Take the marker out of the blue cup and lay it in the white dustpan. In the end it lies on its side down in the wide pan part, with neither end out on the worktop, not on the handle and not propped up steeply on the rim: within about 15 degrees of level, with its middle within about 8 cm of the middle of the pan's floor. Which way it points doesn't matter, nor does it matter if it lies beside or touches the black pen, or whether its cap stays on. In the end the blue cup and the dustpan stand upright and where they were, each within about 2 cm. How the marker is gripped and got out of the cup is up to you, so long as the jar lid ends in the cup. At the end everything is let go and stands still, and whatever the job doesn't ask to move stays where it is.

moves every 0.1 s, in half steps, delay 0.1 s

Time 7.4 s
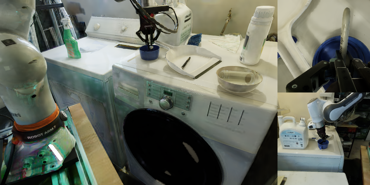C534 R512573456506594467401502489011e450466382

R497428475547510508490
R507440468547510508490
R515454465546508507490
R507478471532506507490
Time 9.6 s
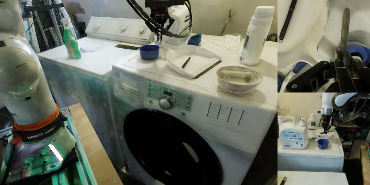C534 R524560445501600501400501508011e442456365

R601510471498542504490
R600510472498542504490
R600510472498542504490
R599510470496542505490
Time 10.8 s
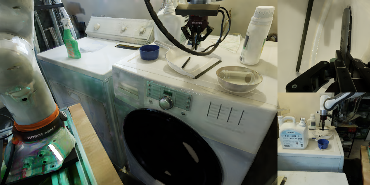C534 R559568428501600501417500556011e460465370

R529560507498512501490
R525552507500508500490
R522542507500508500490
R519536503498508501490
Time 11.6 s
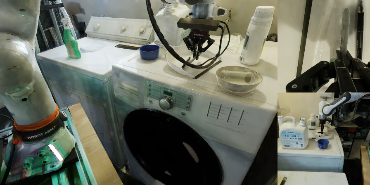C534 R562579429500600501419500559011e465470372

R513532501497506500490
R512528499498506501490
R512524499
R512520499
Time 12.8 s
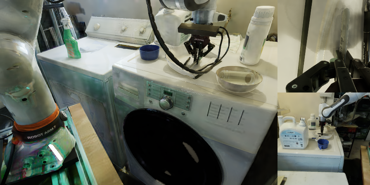C534 R563584428499600500421499561011e467472373

R504498502
hold
hold
R496498498
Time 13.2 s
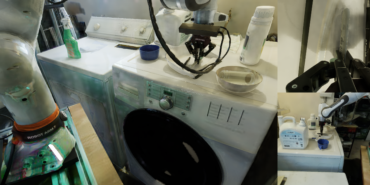C534 R564584429500600500421500561011e468472374

R496500498
R496500498
R496500498
R496500498
R496500498
R496500498
R496498498
hold
R497498500499500498514
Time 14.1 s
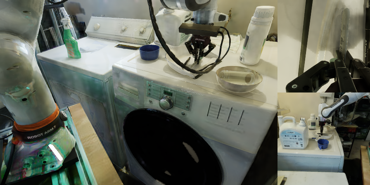C534 R564584429499600500421499561011e468472374

R499498498499500498514
R499498498499500498514
R499498498499500498505
hold
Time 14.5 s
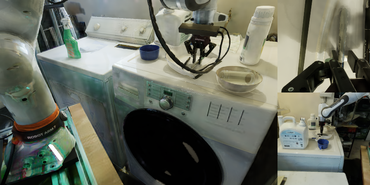C534 R563584429499600500421499561025e468472374

hold
hold
hold
hold
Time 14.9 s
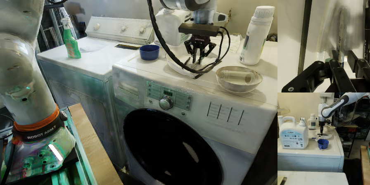C534 R563584429500600500421500561025e468472374

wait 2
R499486498
R499472498
R497446500
R496426498
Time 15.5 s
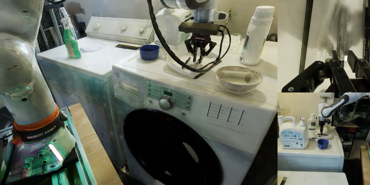C534 R564582429501600500421501561025e467472373

R496400498500500503540
R497384500500500503540
R500392500500500503540
R500406500500500503540
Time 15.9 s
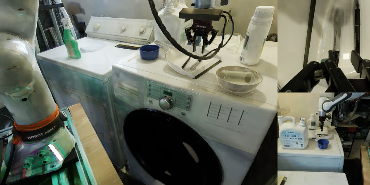C534 R563569429501600500421501562041e463468371

R501444502500500503540
R501474502500498503533
R502496503500498503524
R502504503500498503515
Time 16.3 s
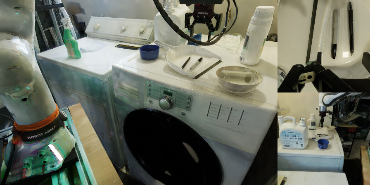C534 R563559428501600500421501562077e461466369

R502506503500498503506
R502506503
R503504505
R506504505
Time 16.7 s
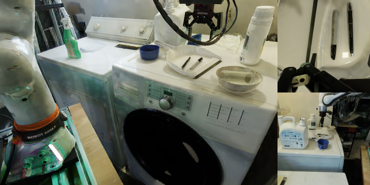C534 R563559428501600500421501562088e461466370

R506504505
R506502505
R505502504
hold
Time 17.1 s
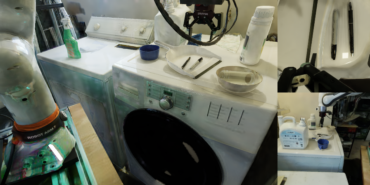C534 R563559429500600500421500562088e461466370

hold
hold
hold
hold
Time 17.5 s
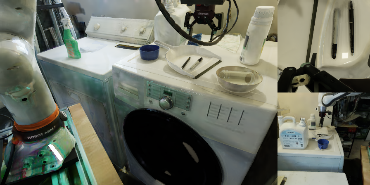C534 R564559429500600500421500561088e462467370

hold
hold
hold
hold
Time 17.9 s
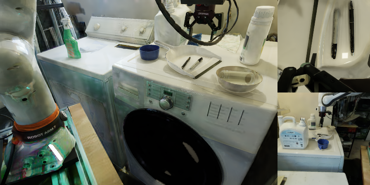C534 R564559429500600500421500561088e462467370

hold
hold
hold
hold
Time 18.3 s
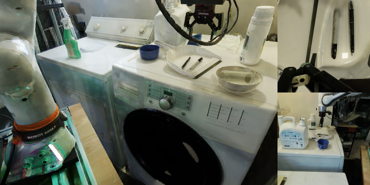C534 R564559429500600500421500561088e462467370

hold
hold
hold
hold
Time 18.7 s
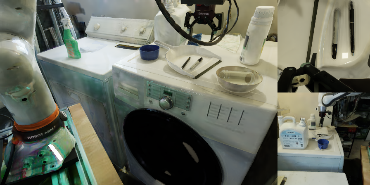C534 R564559429500600500421500561088e462467370

done
